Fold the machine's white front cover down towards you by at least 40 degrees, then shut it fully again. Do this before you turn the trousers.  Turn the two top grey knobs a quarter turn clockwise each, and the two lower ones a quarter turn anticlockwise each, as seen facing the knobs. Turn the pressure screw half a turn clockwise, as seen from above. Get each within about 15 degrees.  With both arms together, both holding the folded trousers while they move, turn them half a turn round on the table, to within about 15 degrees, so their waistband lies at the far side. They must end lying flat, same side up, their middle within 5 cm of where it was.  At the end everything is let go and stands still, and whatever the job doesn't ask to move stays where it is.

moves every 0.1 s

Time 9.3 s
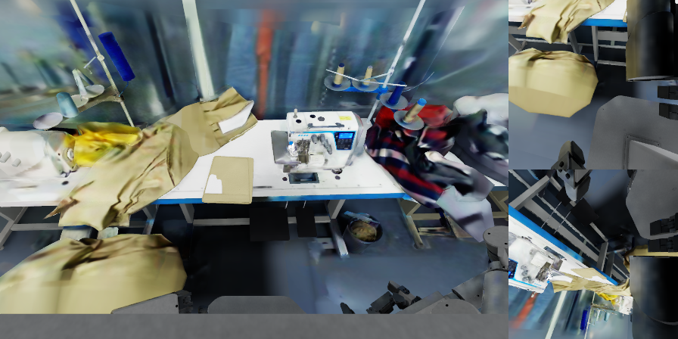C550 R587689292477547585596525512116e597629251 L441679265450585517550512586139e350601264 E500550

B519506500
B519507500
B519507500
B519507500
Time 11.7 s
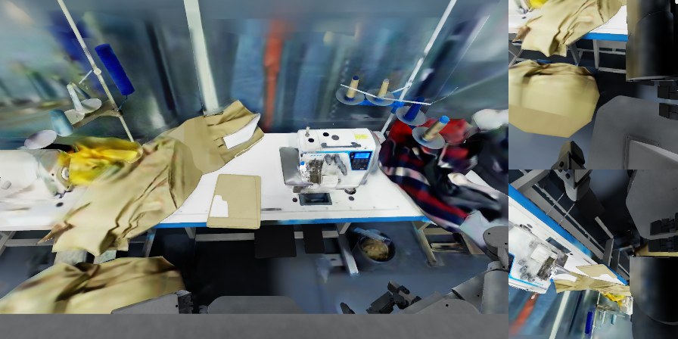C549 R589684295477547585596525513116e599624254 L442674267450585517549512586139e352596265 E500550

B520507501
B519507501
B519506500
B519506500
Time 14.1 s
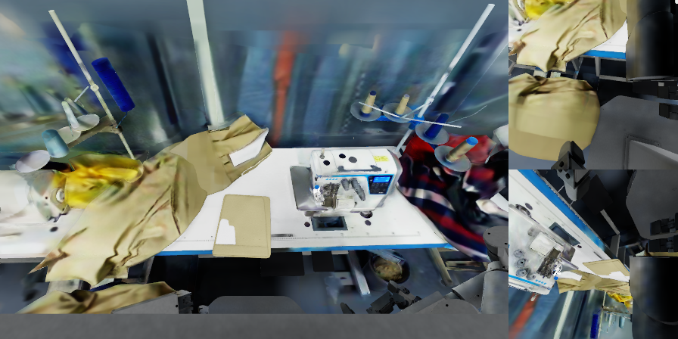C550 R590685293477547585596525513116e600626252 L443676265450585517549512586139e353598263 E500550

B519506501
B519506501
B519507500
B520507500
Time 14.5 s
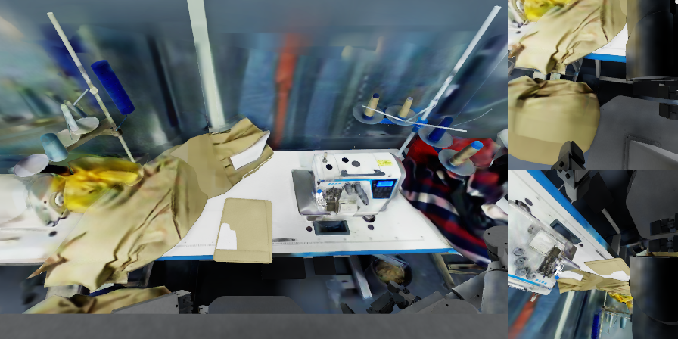C550 R586687295476547585596525514116e597628255 L440678265450585516548512587139e349600262 E500550

B520507500
B520507501
B519506501
B519506500
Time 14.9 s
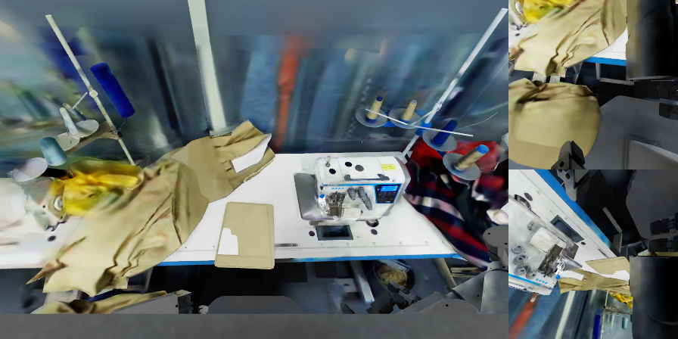C550 R584682295475547585596525514116e594623254 L438673265450585516548512587139e347595261 E500550

B519506500
B519507500
B519507501
B519507501
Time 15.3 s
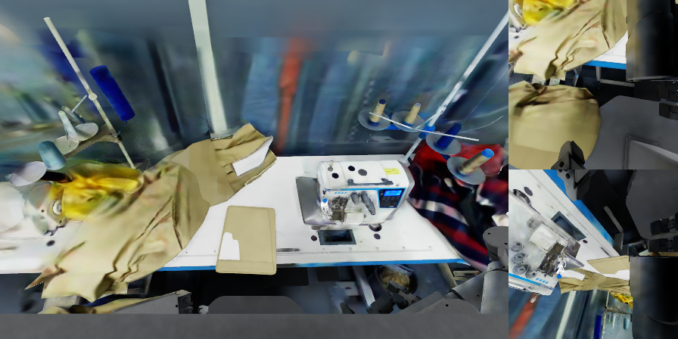C549 R586682297476547585596525513116e596623256 L440673267450585516549512587139e349595265 E500550

B519507500
B519506500
B519506500
B519506500
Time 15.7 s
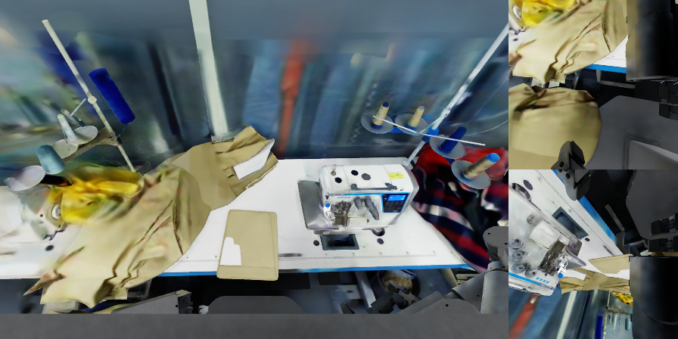C550 R589683294477547585596525513116e600623253 L443674266450585517549512586139e353596264 E500550

B519507501
B519507501
B519507500
B520507500
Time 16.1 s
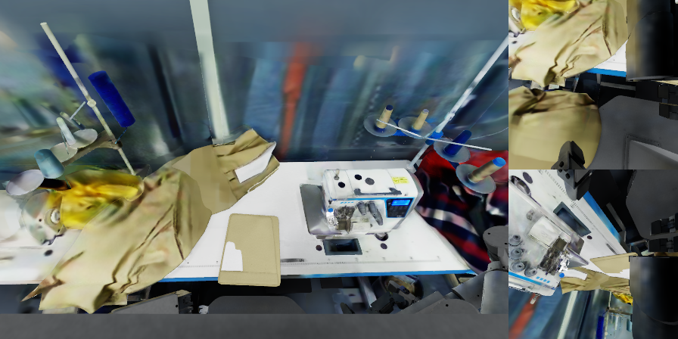C550 R590687295475547585596525515116e601628255 L445678264450585516547512587139e354600260 E500550

B520506501
B520506500
B519506500
B519507500
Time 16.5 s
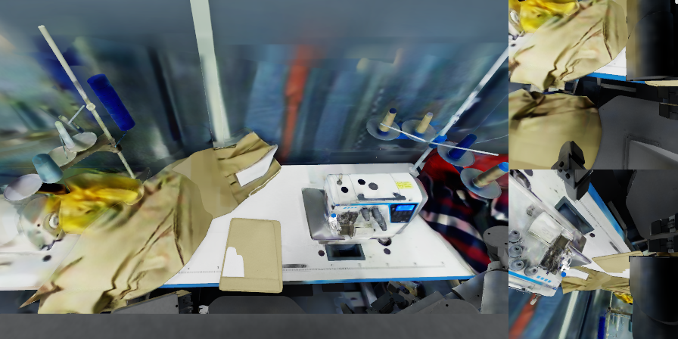C550 R590685295475547585596525515116e601625255 L445676264450585516548512587139e354598261 E500550

B519507501
B519507500
B519507500
B519507501
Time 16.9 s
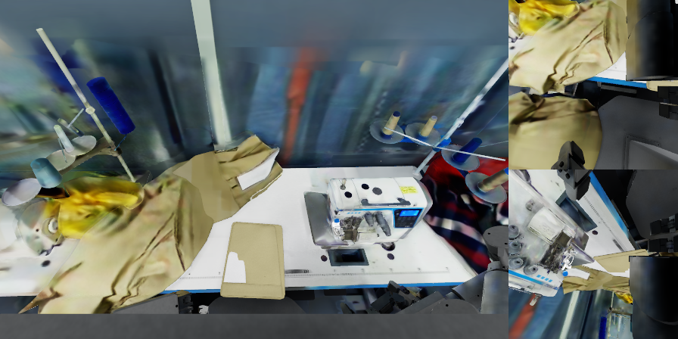C550 R584688297477547585596525513116e595629256 L438679269450585517549512586139e347601267 E500550

B519506500
B519506500
B519506501
B519507501
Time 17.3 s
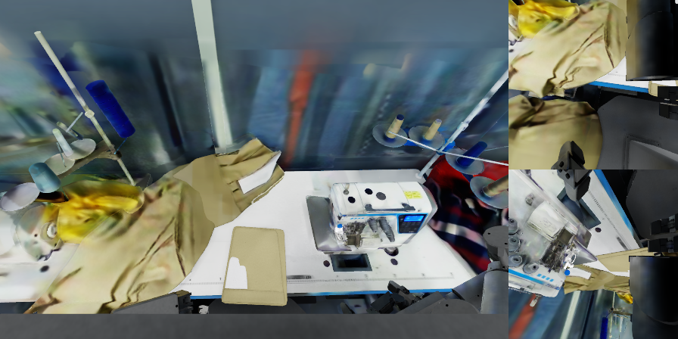C550 R590686299476547585596525513116e601626258 L444676269450585517549512587139e353598267 E500550

B519507500
B519507500
B519506500
B519506500
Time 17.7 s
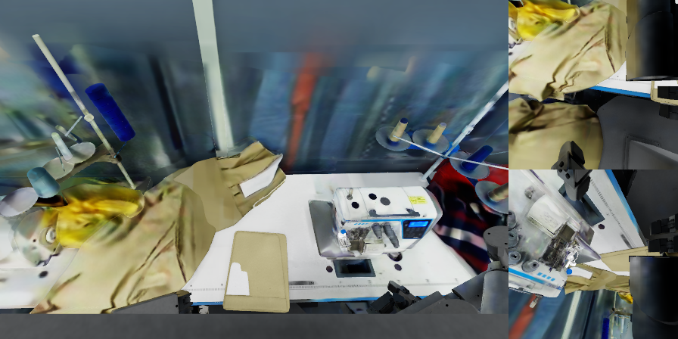C550 R586689291477547585596525513116e596629251 L439679263450585517549512586139e349602261 E500550

B519506501
B515505501
B510504500
B505503500
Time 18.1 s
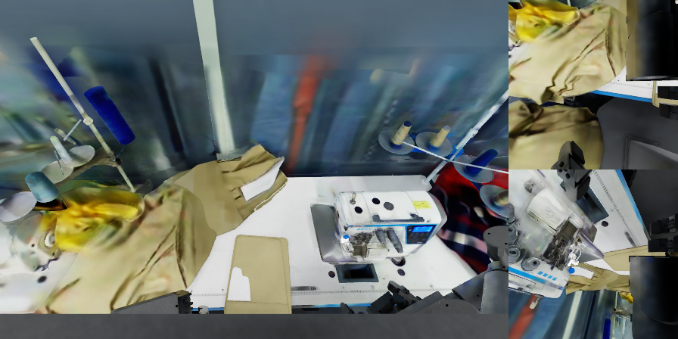C549 R590684296476547585596525513116e600624255 L444674267450585517549512586139e353597264 E500550

hold
hold
hold
R498498505
R497496510
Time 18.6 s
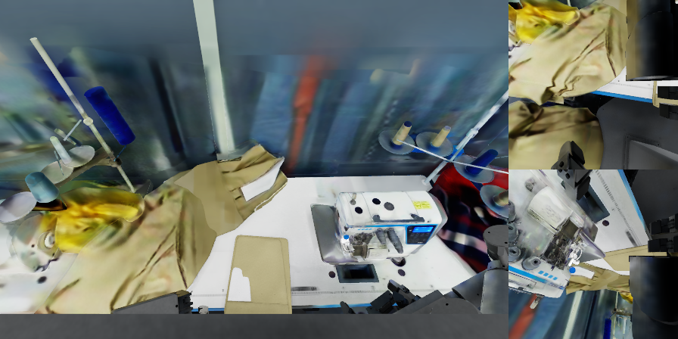C549 R590683297476547585596524513116e600624256 L444674266450585517549512586139e353597264 E500550

R497493515
R496492518
R496493515
R497495512
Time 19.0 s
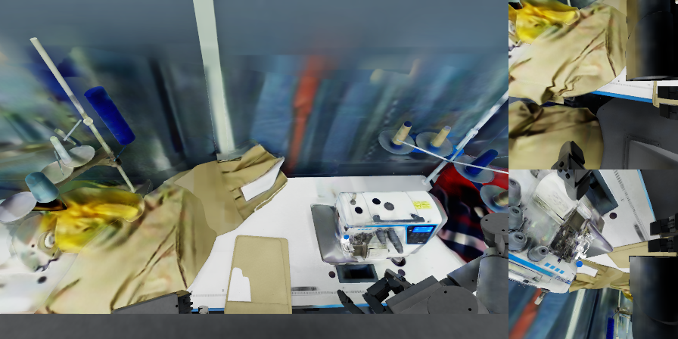C549 R589680303477547585596524513116e600623260 L444675266450585517549512586139e353597264 E500550

R498497507e505500502
R499499502e505501498
hold
hold
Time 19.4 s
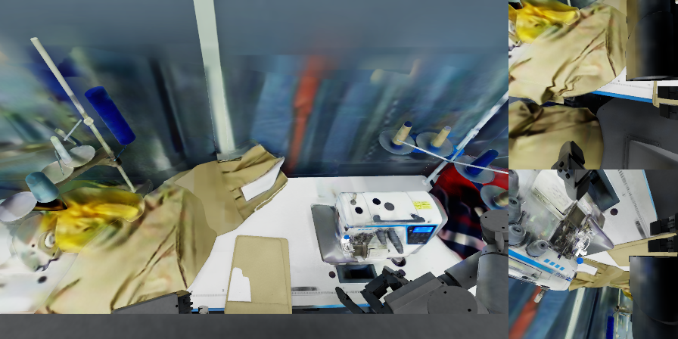C549 R587679304476547585596525514116e601622261 L444675266450585517549512586139e353597264 E500550

hold
hold
hold
R501500505
R501500510500499501500
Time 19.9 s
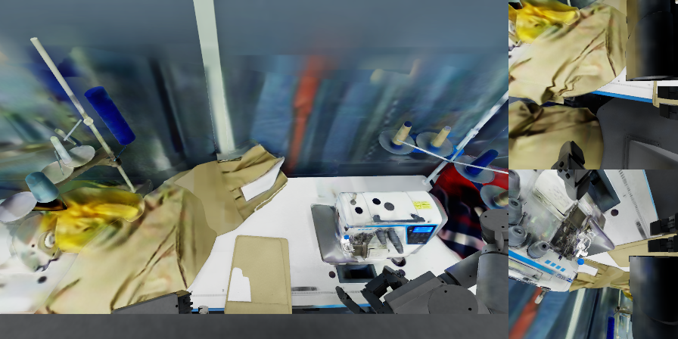C549 R588680305476547585596525513116e602622262 L444674266450585517549512586139e353597264 E500550

R501500521
R502500529
R501499531
R501499532501499500500
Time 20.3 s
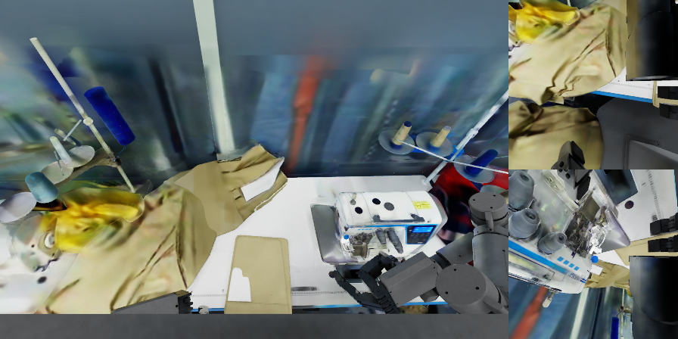C549 R588680316475547585596526514116e606619269 L444674266450585517549512586139e353597264 E500550

R501500523
R501500515
R500500507
hold
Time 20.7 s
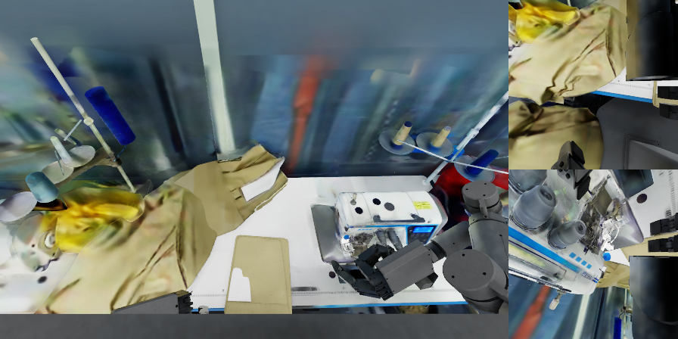C549 R588679323474546585596526515116e610615275 L444674266450585517549512586139e353597264 E500550

hold
hold
R500501501
R500501502
R500500502
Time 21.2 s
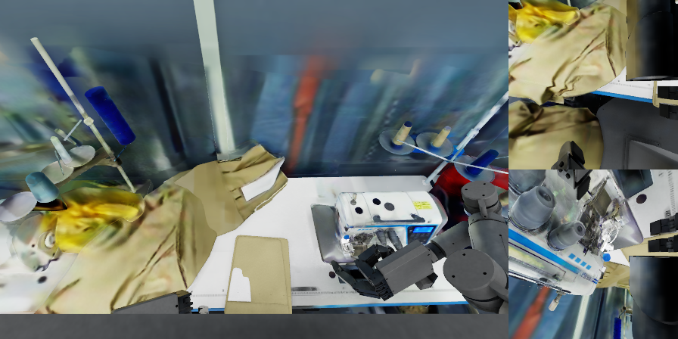C549 R588680323474546585595526515116e610615275 L444674266450585517549512586139e353597264 E500550

R500500503
R500501503
R500501502
R500500502
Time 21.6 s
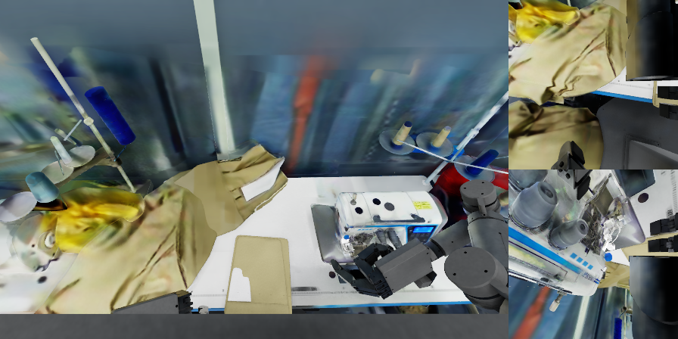C549 R588680324474546585595526515116e611615276 L444674266450585517549512586139e353597264 E500550

R500500503
R500500503
R500501502
R500500500
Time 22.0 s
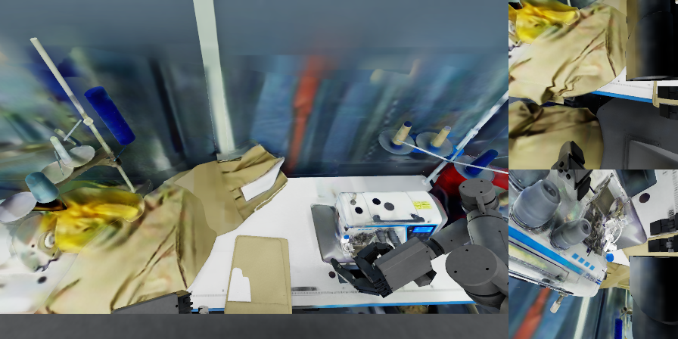C549 R588680325475547585596525515116e611614277 L444674266450585517549512586139e353597264 E500550

R500500500
hold
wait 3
R500502499
R500505499
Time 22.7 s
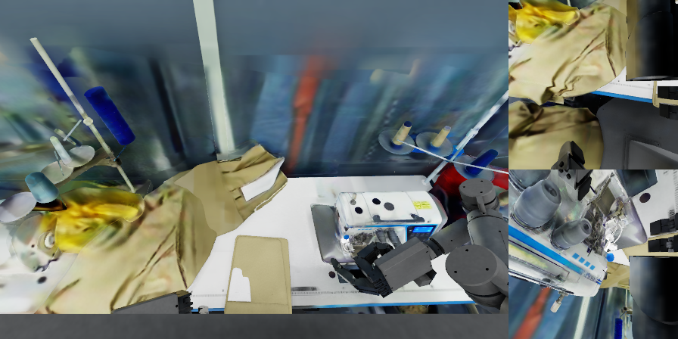C549 R588680325475546585596525515116e611614276 L444674266450585517549512586139e353597264 E500550

R500506499
R500505498
R500505497
R500505496
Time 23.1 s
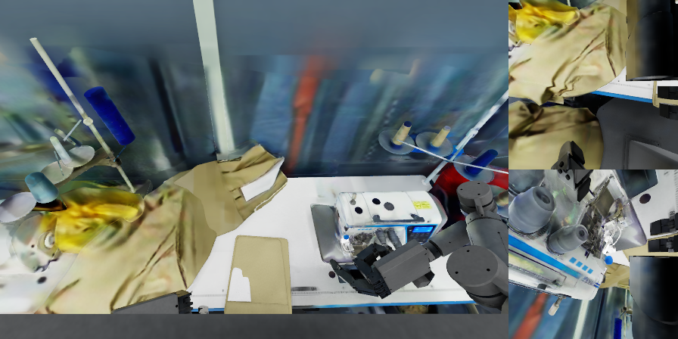C549 R588681325474545585595526516115e612615276 L444674266450585517549512586139e353597264 E500550

R500503495
R500502494
R500502494
R500502493
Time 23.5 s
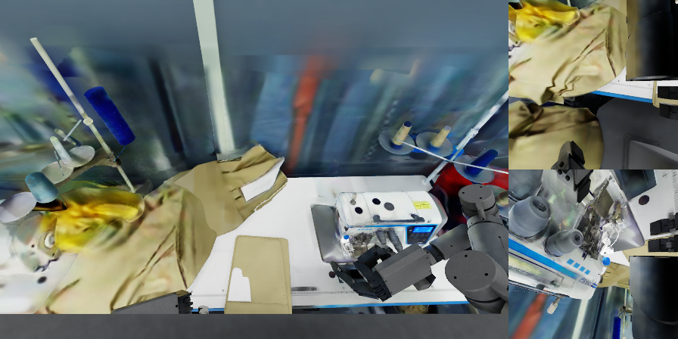C549 R588682323474544586595526516115e611616274 L444674266450585517549512586139e353597264 E500550

R501501495
hold
hold
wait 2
R500502496499501499500
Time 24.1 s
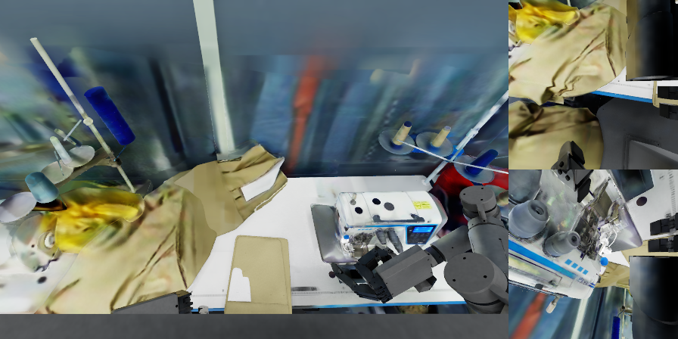C549 R588682322474544586595525516115e611616273 L444674266450585517549512586139e353597264 E500550

R500503492498501498500
R500503491
R500503492
R501503492
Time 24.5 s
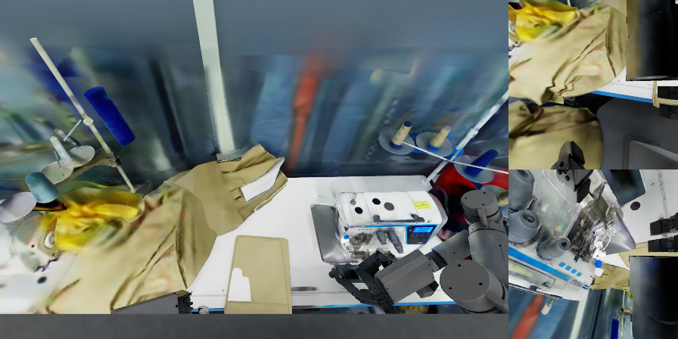C549 R588682319475546585596524515115e609618271 L444674266450585517549512586139e353597264 E500550

R501503492
R500503495
R500502499
hold
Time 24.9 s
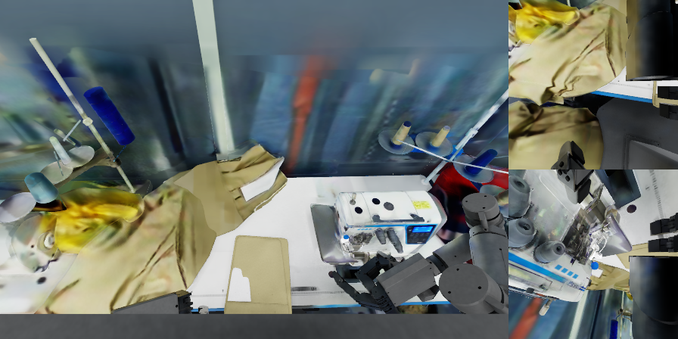C549 R588683317475546585596524515115e608619269 L444674266450585517549512586139e353597264 E500550

hold
hold
R500501496
R500501493500500501500
R499503493
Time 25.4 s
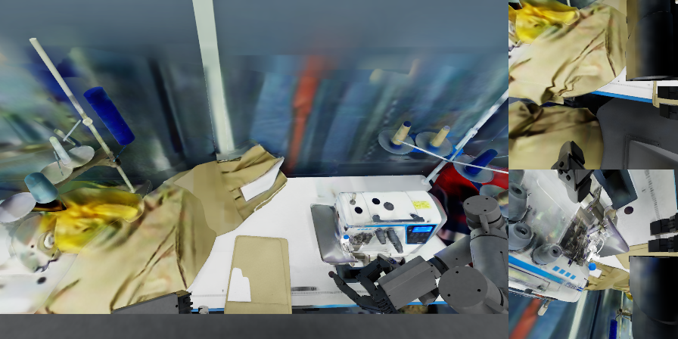C549 R589684315475546585596525515115e608619268 L444674266450585517549512586139e353597264 E500550

R500504493
R500505493
R500505493
R500503497
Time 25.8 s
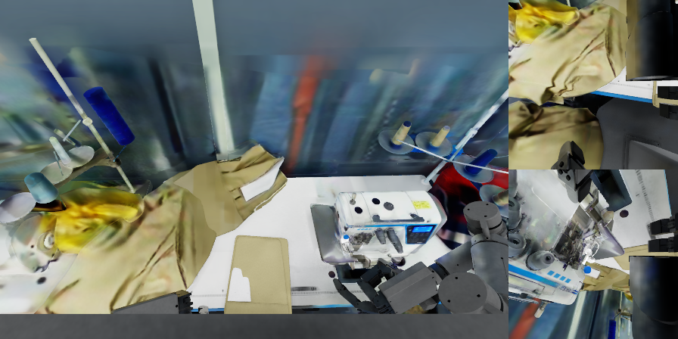C549 R589685312475546585596525515115e608620266 L444674266450585517549512586139e353597264 E500550

hold
hold
hold
hold
R499502497
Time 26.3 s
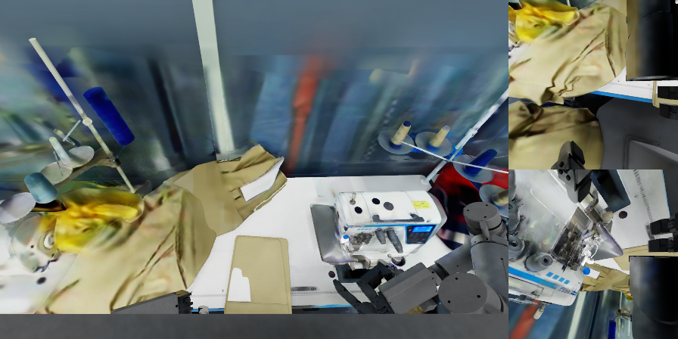C549 R589686312475547585596525515115e608621266 L444674266450585517549512586139e353597264 E500550

R499504495501499500500
R499505495
R499506494
R499506495
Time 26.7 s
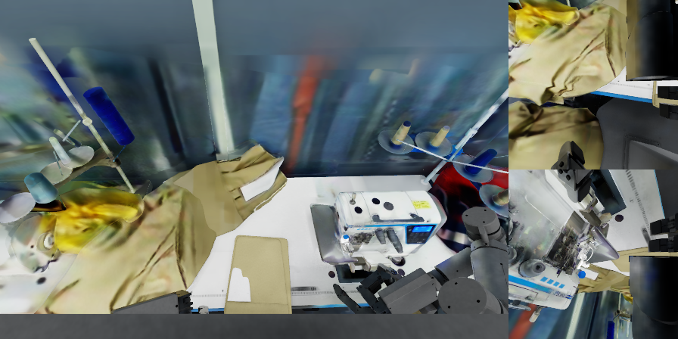C549 R589688309475547585596525515115e607621264 L444674266450585517549512586139e353597264 E500550

R500505496
R500503498
hold
hold
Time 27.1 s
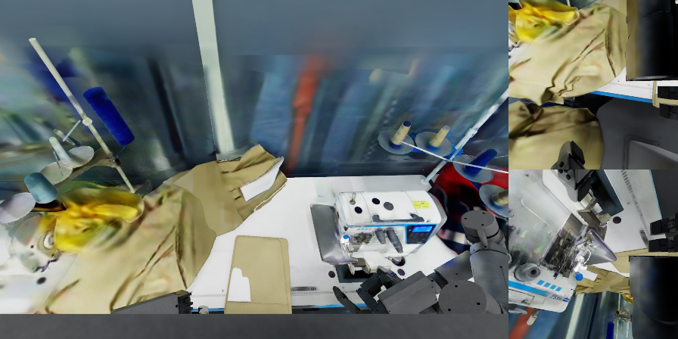C549 R588689308475547585596525515116e607622263 L444674266450585517549512586139e353597264 E500550

hold
R499498495
R498496490
R498503487
R499511487
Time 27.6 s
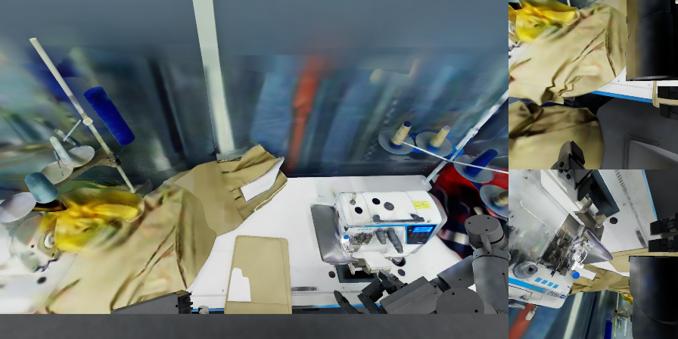C549 R588688305474546585596525515116e606623260 L444674266450585517549512586139e353597264 E500550

R499516492
R500520498
R500516503
R500510507
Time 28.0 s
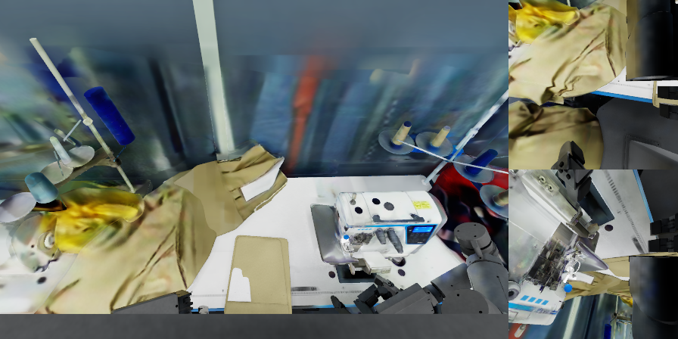C549 R588696304474546585596525515116e609623260 L444674266450585517549512586139e353597264 E500550

R500503514
R500498517
R499491514
R500485511
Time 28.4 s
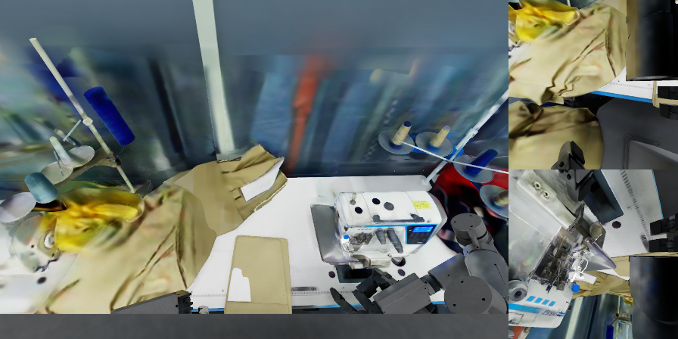C549 R588695308474547585596525515115e611621264 L444674266450585517549512586139e353597264 E500550

R500485511
R499486513
R499488515
R499489516
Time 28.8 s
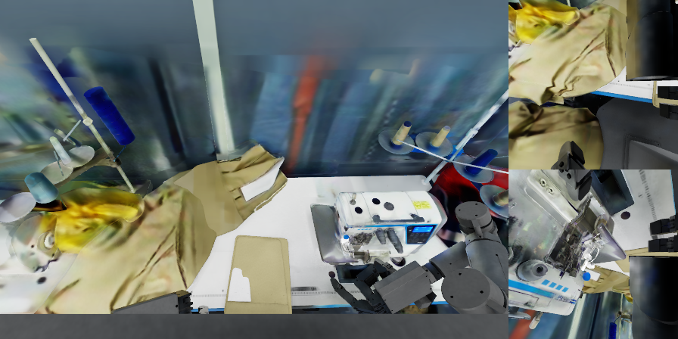C549 R588688315475547585596525515116e610619268 L444674266450585517549512586139e353597264 E500550

R500492513
R500495512
R499497509
R500498506
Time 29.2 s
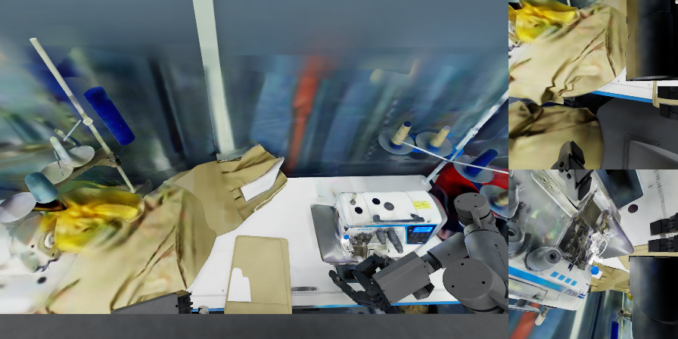C549 R587686319474547585596525515116e610617271 L444674266450585517549512586139e353597264 E500550

R500499504
R500500503
R500500502
hold
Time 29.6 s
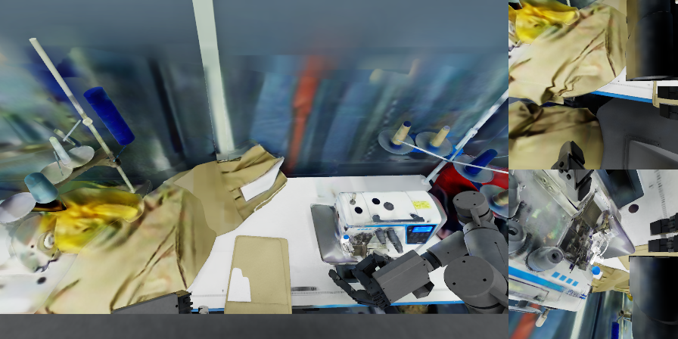C549 R587686319474547584596525515116e611617272 L444674266450585517549512586139e353597264 E500550

hold
hold
R499500497
R500499493
R505497486501500500500
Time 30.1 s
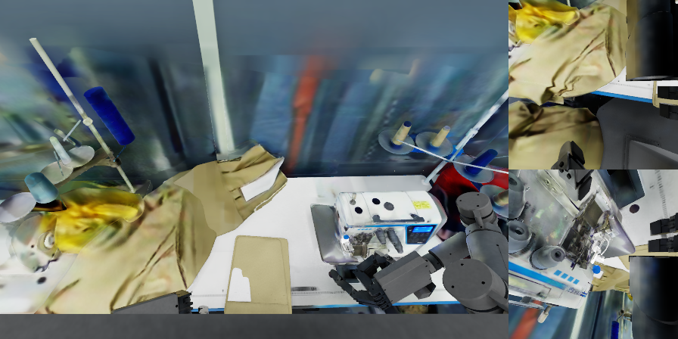C549 R589685318475546585596525515116e610618270 L444674266450585517549512586139e353597264 E500550

R508496481502500500500
R515496481506501501493
R521496481509501503493
R527496487512501503491
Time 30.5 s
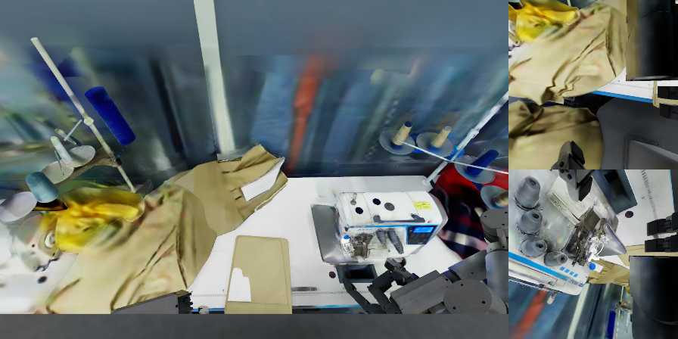C549 R595683310473535590595526518108e611622262 L444674266450585517549512586139e353597264 E500550

R532496493514501503493
R531497500512501503493
R528498506511501503494
R519499511508501502495
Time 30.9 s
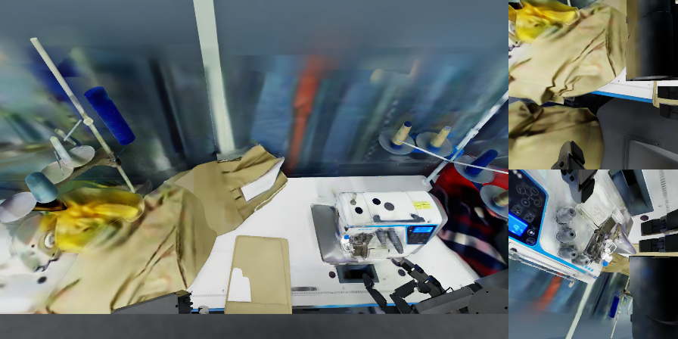C549 R607681311473517595594527522098e622622259 L444674266450585517549512586139e353597264 E500550

R513499515505501502500
R506499516
R501500514
R500499511
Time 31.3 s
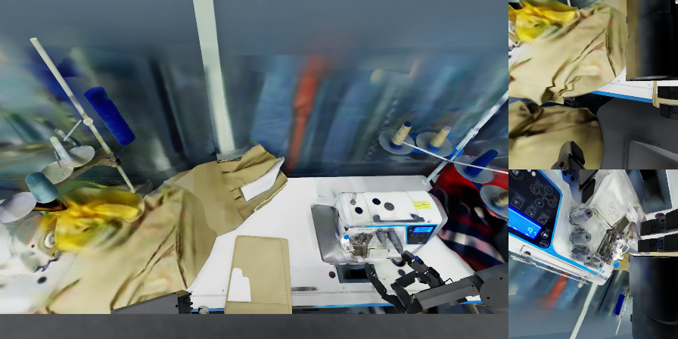C549 R609681317474513596593528522097e626619263 L444674266450585517549512586139e353597264 E500550

R500499507
R500500504
hold
hold
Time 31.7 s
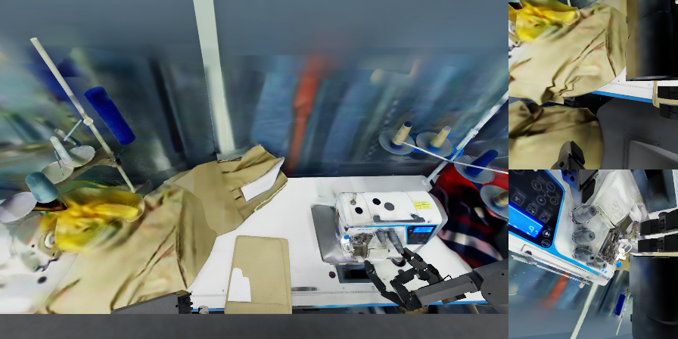C549 R609680319473512596593528522097e627618264 L444674266450585517549512586139e353597264 E500550

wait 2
R496500499
R493498498
R492498498
R493499500
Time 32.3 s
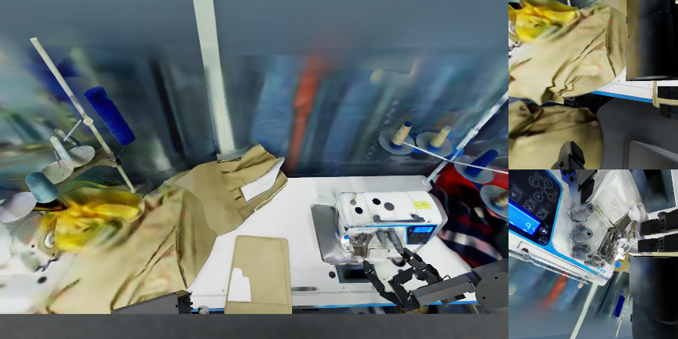C549 R608680318474514596594527521097e624619263 L444674266450585517549512586139e353597264 E500550

R495498500501499495500
R497497500501499490500
R497500501501500485500
R496504502502500481500
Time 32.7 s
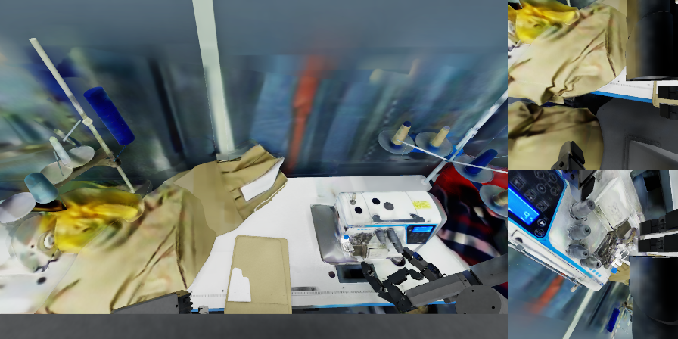C549 R607680318478518596597509521097e614622259 L444674266450585517549512586139e353597264 E500550

R495506500501499480500
R497505500501499479500
R498505502502499479500
R499505501502499480500
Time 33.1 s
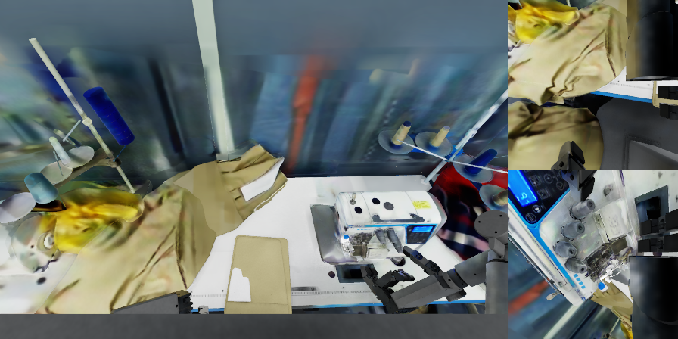C549 R608683318485523596595477521097e602624253 L444674266450585517549512586139e353597264 E500550

R499506499501499480500
R499506501501499480500
R499506500500499479500
R500506500500499479500e492500480
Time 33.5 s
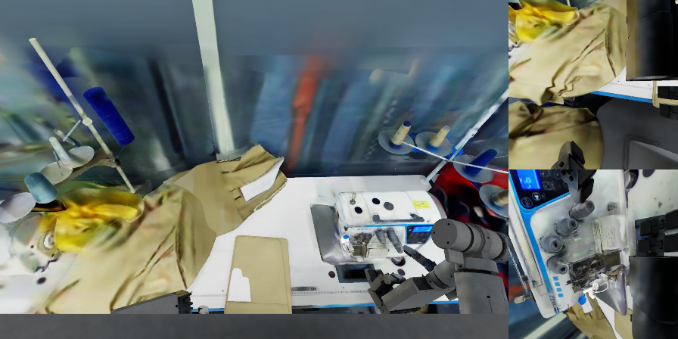C549 R609685319494526596583447520097e593624246 L444674266450585517549512586139e353597264 E500550

R500506500500499479500e498500480
R501506498500498479500
R501505500501498479500
R501505499500499480500
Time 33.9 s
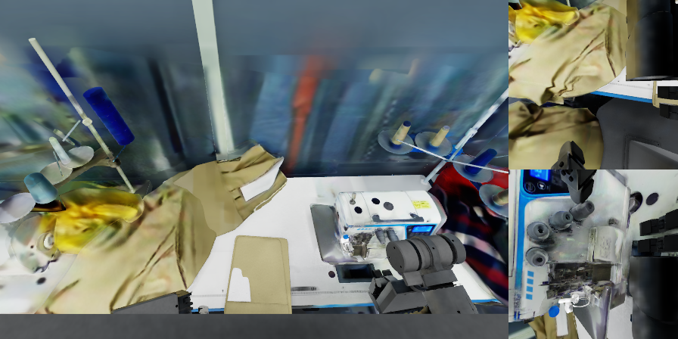C549 R611686319503526597561423519097e591623240 L444674266450585517549512586139e353597264 E500550

R502505499500499479500e504500497
R502504500500498479500e509501501
R505504501499498479500
R503504501500499480500
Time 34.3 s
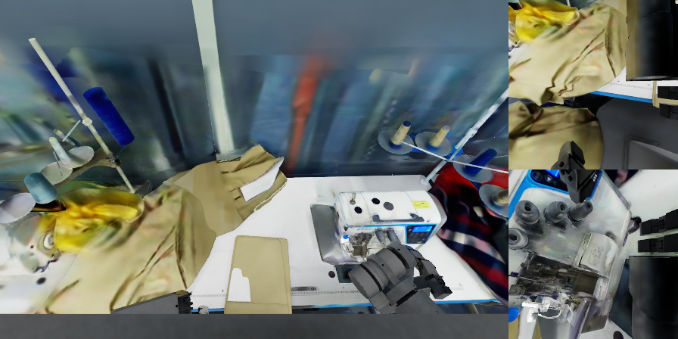C549 R613687319512523597534408518097e591623241 L444674266450585517549512586139e353597264 E500550

R504501502500498484500
R507500501499498488500e506500509
R503500501499499494500e508501507
hold
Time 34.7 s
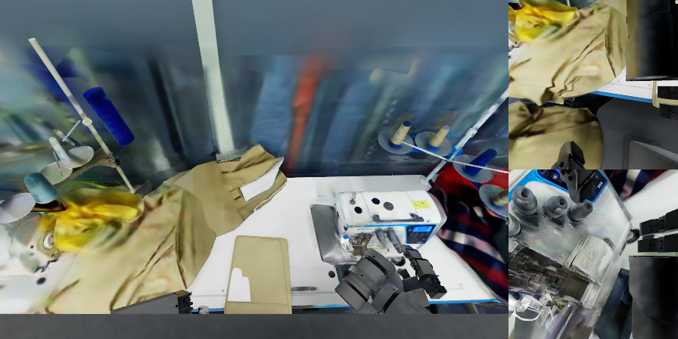C549 R615687319514522597520404519097e591622243 L444674266450585517549512586139e353597264 E500550

hold
hold
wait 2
R500496499
R501491498500498501500
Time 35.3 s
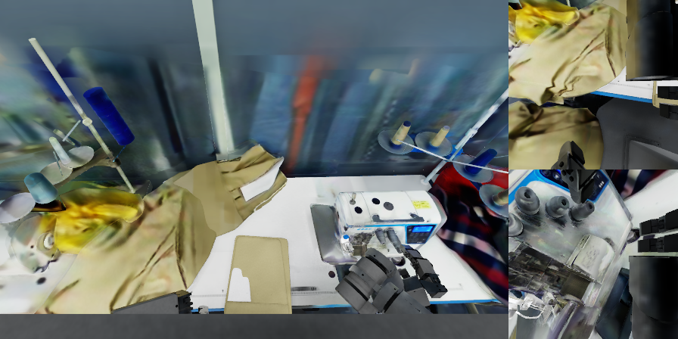C549 R614686319512522597520404520097e592622243 L444674266450585517549512586139e353597264 E500550

R501491498500499508500
R500493497500500514500
R498497503501500516500e519504498
R497504507500500515500e521503505
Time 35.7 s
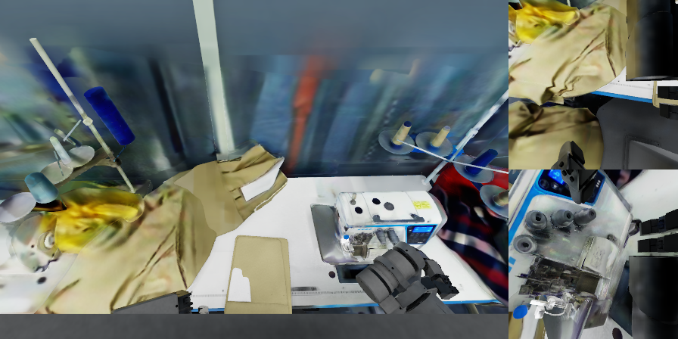C549 R614685318507525597539410521096e597624240 L444674266450585517549512586139e353597264 E500550

R500503506500500508500
R501500503
hold
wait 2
R499502500499500499500
